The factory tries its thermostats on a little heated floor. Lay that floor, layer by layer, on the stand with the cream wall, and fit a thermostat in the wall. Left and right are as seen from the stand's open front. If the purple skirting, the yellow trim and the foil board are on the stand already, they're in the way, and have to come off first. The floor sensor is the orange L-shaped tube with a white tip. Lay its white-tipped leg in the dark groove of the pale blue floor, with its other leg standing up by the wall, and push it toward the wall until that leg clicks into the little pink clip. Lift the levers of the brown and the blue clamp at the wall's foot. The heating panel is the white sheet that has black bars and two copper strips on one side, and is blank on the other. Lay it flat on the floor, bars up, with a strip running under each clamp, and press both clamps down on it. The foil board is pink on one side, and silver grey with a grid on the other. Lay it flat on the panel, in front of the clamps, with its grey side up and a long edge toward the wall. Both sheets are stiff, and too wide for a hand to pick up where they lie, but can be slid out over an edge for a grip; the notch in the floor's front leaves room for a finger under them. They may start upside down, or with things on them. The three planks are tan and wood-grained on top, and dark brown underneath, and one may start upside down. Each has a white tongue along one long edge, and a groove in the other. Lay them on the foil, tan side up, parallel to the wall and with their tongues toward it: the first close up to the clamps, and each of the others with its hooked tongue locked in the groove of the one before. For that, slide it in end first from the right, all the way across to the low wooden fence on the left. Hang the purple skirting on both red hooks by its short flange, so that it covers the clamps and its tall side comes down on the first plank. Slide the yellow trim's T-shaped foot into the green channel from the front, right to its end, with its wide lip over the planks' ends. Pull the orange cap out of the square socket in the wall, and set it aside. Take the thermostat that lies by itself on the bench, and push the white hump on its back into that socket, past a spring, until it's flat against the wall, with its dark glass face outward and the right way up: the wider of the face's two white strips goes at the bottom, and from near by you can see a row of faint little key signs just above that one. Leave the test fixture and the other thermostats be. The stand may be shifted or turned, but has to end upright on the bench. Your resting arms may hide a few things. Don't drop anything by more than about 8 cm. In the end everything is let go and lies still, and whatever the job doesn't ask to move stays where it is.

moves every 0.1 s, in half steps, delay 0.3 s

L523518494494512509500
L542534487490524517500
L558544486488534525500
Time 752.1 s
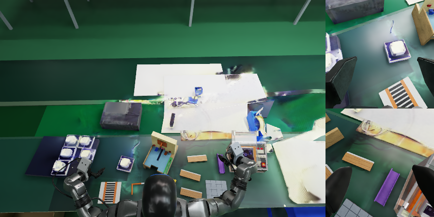C555 R575749353460563567588506547082e567733288 L407747334541560568588494453082e414735272

L558544486488536528500e497486478
L561546486488536528488e492478479
L566544486487538524488
L566542490489538522480
L562544488488536525486
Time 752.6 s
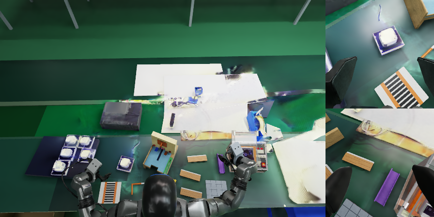C555 R575749353460563567588506547082e567733288 L416756331543572554578501437079e414735269

L558546486488536528481
L557546484487534526486
L557546484487534526480
L557548484487534526486
L556550483487534526491
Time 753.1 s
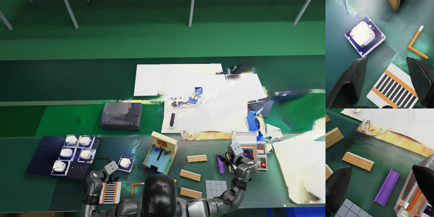C555 R575749353460563567588506547082e567733288 L430765327542584533556505417049e413732270

L555550481485534528500
L549548480487532526500
L542544480487528524500
L533540481489522520500
L518526487492512513500
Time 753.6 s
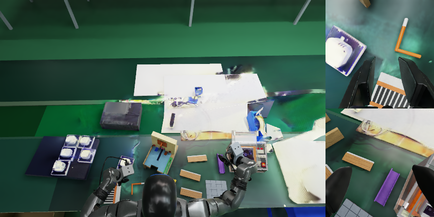C555 R575749353460563567588506547082e567733288 L443775324532594515531504405031e412731278

L515520490494510509500
L515516494496510508500
L519514499499512508500
L515512497499510508500
L513510498499508508500
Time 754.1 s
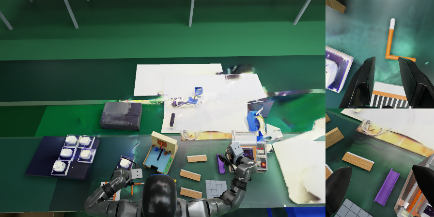C555 R575749353460563567588506547082e567733288 L449781321522597504518500402031e414733286

L514510500499508506500
L514510500499508506500
L510508500499508506500
L505504504501504504500
L503502505
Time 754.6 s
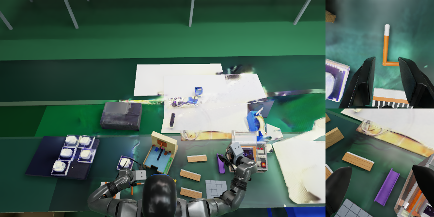C555 R575749353460563567588506547082e567733288 L452784320518598500511498401031e416735290

L503500508
L503498508
L501496509
L503496508
L502496506
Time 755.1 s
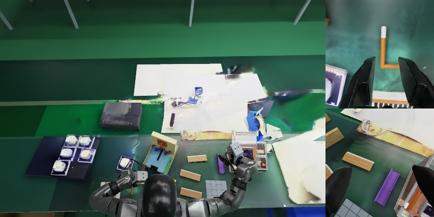C555 R575749353460563567588506547082e567733288 L453785319516599498509496400031e417735292

L501498504
hold
hold
hold
hold
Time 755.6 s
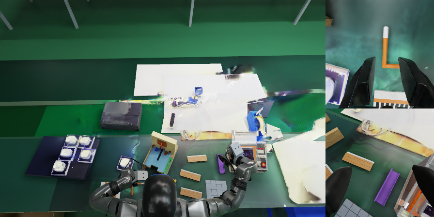C555 R575749353460563567588506547082e567733288 L453785320515599499509498400031e417736292

L506516501
L508528501502502499500
L507536500
L502530499
L502526499
L500522497
L499522496
L499520496
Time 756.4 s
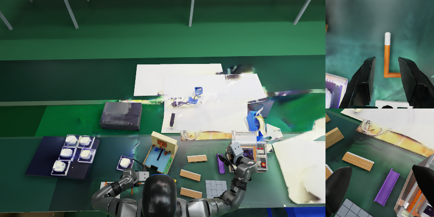C555 R575749353460563567588506547082e567733288 L455790321516599500508499400031e419738292

L499520496
L499518496
L499512496
L499508496
L499504496497500500469
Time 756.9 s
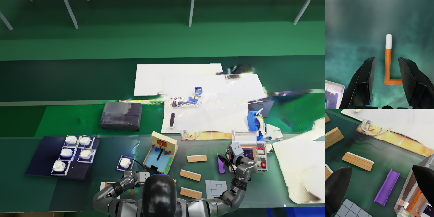C555 R575749353460563567588506547082e567733288 L455793321516599500508499400031e420740291

L499504496497500500469
L499504496497500500484
L499502496499500498493
L499502496497500500493
L499502496500500500493
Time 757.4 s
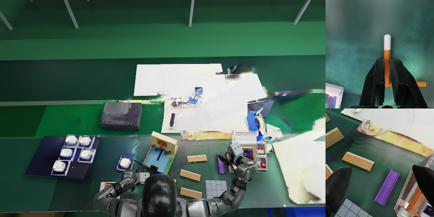C555 R575749353460563567588506547082e567733288 L455794321516599500507499400007e420740291

L499502496
hold
L500502497
L499502496
L499502496
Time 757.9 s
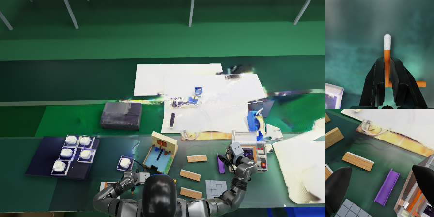C555 R575749353460563567588506547082e567733288 L455794321516599500507499400007e420740291

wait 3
L498482501500498497494
L498462504504496495494
R470502499501496502500 L499454513511494488494
R440504498504490502500 L502458520516492481494
R421502499507488503500e498516477 L503464525519492479494
R417496500508486504500e498512480 L503462532524490478494
R410498497506484505500 L500462534524490478494
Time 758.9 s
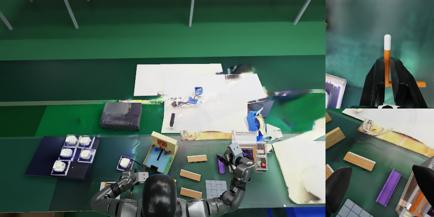C555 R572750352459563566587506549082e567734288 L454790321520598503510501401007e418739289

R411500499506486505500 L500462534524490478494
R414504496505486504488 L500462534525490480494
R414504496505486504488 L499462533525490480494
R414504496505486504494 L500462532524492478494
R413504498505486504488 L500462532526492477494
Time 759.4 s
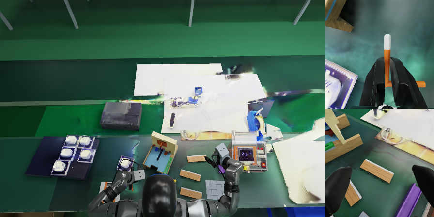C555 R554751352451558564582506557079e565739285 L454785325534592518519512403007e416738282

R412504496505486504488 L500462532526490477494
R414504496502486503494 L499462530524490478494
R413506495502486503488 L497462531524490478494
R413508495504486502488 L496464529522490480493
R413508495505484504494 L498464528522490480493
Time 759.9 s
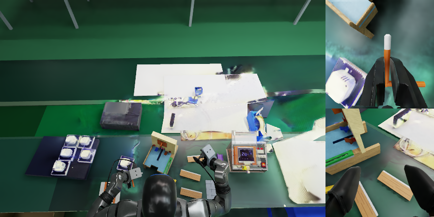C555 R536752351443554562576506565059e560745287 L454779330546582535529523407007e416739275

R414506496505484504488 L497464527522490480493
R413506495504486502488 L496464525523490477493
R416508495504486502494 L496464525522490480493
R415508494504486502495 L496464525522490480493
R413508495504486502495 L496464525522490480493
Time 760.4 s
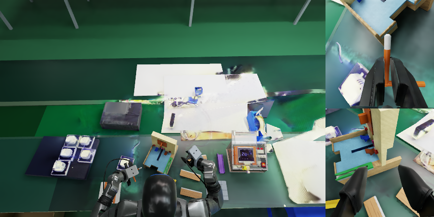C555 R517753351435550557568506573039e553749292 L454773335554568550541531414007e418741270

R413506495506486501500 L494466523521490478493
R413506495506486501500 L494464523521490478493
R411506494507484503500 L496464522521490478493
R412506496505484504500 L496464522522490480493
R412506496507484503500 L496464522522490480493
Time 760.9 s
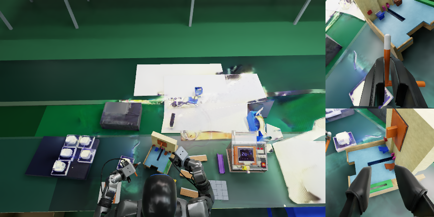C555 R499754350429547552561505579031e544753296 L454767340559550564553536423007e421745268

R411504494507484503500 L496462522524490478493
R411504494507484503500 L496462522524490478493
R409504493507484503500 L496462522524490478493
R412504493507486503500 L495464521522490480493
R421502492507486503500 L495466518519492482493
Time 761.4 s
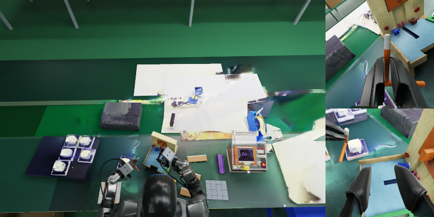C555 R481756349423544546553504585031e535755299 L453761345559531574565537433007e425748267

R437498493507488503500e478494513 L498472514515494487493
R459496494506492501500e491494511 L497468517517492483493
R474494491502492503500 L497464519521490481493
R484492491502494503500 L495464518521492478493
R487490492504494502500 L498474511515496487493
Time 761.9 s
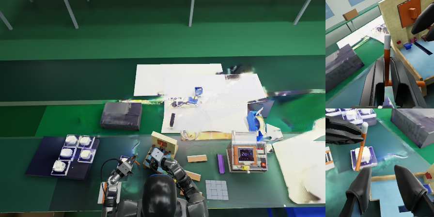C555 R467758350419541542547502588031e528755301 L453756349557513581574536443007e429752268

R487490492 L497478510512496489493
R487490492 L499478508512496489493
R488490494 L500476510515494487493
R492494496 L500474510515494487493
R496496498 L498474511514496488493
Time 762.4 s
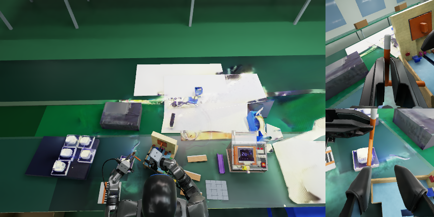C555 R466758349419541541546501589031e528754302 L452751352553499585580533451007e432754270

L499478508510498490493
L499484506509498491493
L501488502507498495493
L503488500
L503490500
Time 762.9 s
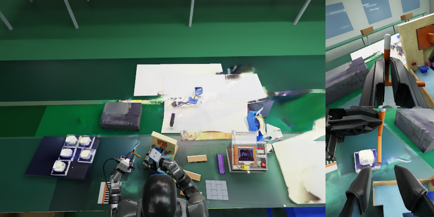C555 R465757349418540540544501590031e528754302 L452748355549489587585530456007e435755272

L504490499
L504492499
L503494500
L502496499
hold
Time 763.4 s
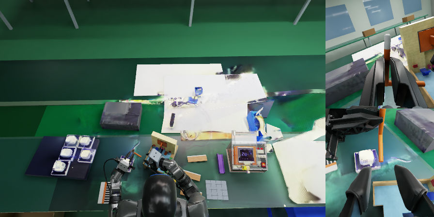C555 R465757349418540540544501590031e528754302 L452747355548487587585530457007e435756272

hold
hold
hold
R486506508497500500500
R473510514
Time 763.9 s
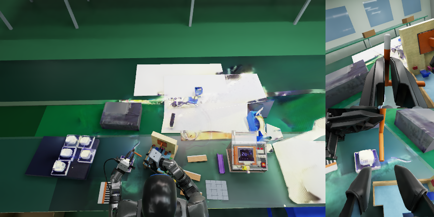C555 R465757349418540540544501590031e527754302 L452747355548486586585530457007e435756272

R470514516
R477516516497502500500
R483514514
R485510513
R486508512
R488508511
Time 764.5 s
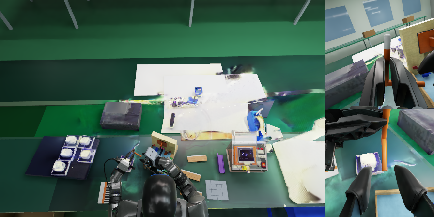C555 R459759350417540538543504590031e524753304 L452747355548486587585530457007e435756272

R488508511
R490508510
R493504507
R499502506
R500500503502500499468
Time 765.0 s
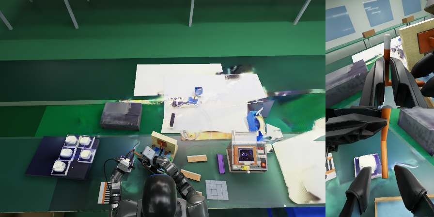C555 R456760352417541538544504590031e521752305 L452747355548486587585530457007e435756272

R500500503502500499468
R500500503502500499484
R501500502502500499493
R501500502502500499493
R501500502502500499493
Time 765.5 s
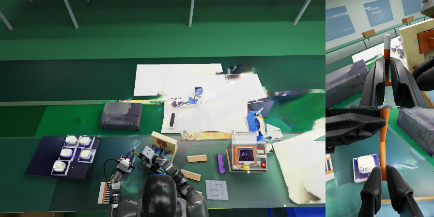C555 R455761353417541539544504590007e521752305 L452747355548486587585530458007e435756272

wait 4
L501500502500502500521
L501500502500502500521
L498500501500500500515
hold
hold
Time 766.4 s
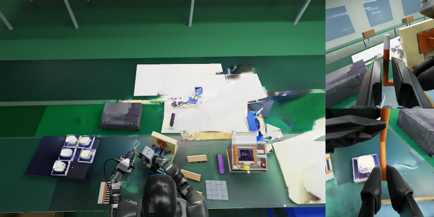C555 R456761353417541539544503590007e521752305 L452747355548486586585530457018e435756272

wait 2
L490502482
L480506465
L474506452
L473504451
L482502471487506506500
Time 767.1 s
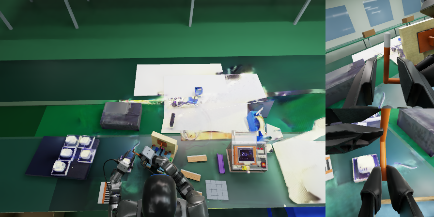C555 R456761353418541539544503590007e521752305 L451748353548487587585530457026e435755271

L491500491472510512500
L498502504460512513500
L498508504456510514500
L495510503456510514500
L495510503456510514500
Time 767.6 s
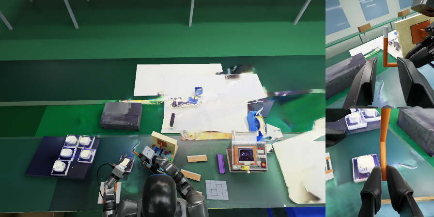C555 R456761353418541539544503590007e521752305 L447748347552497585582530451026e430751265

L495508506456508514500
L493508505456508514500
L492508503456508514500
L491508504455508512500
L491510504453508513500
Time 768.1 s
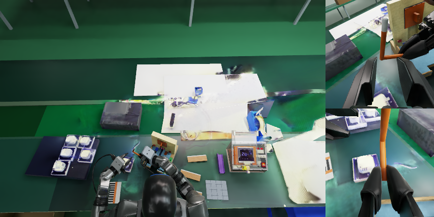C555 R456761353418541539544503590007e521752305 L447749348558530576573522435026e419742270

L490514502453506513500
L488516501453506513500
L487514502453506516500
L487514502453506516500
L486518500452506514500
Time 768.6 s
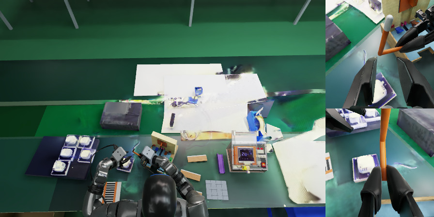C555 R456761353418541539544503590007e521752305 L446749349558558556565509424026e413731283

L485520496465500510500
L481518497481496508500
L484510499493494505500
L486498505
L487494506
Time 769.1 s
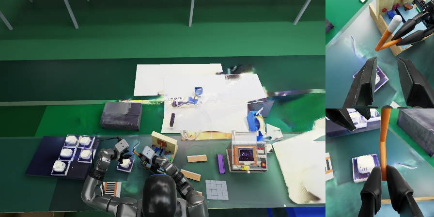C555 R456761353418541539544503590007e521752305 L446750349556577532558492419026e413721294

L489492508
L490492507
L495494503
R512500499505492487493 L498496504
R526500499510484473493
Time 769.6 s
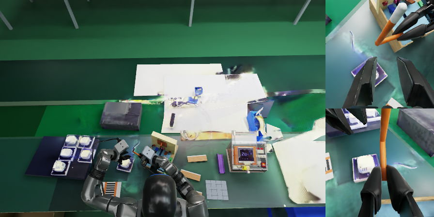C555 R456761353418541539544503590007e521752305 L445751349554578532560491420026e413721294

R533502494514478464493
R531504488512478462493
R532504490512478462493
R534504493512478462493
R532506497512478462493
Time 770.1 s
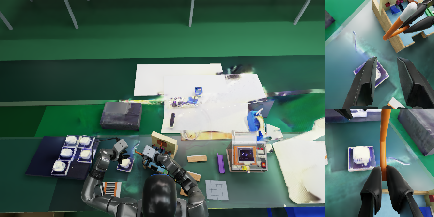C555 R460760354421551535535490593007e525748310 L444750349553578533561492421026e413721295

R530508498512480462493
R528510502512480462493
R531512505512480462493
R529512509514480461493
R528512512514482461493
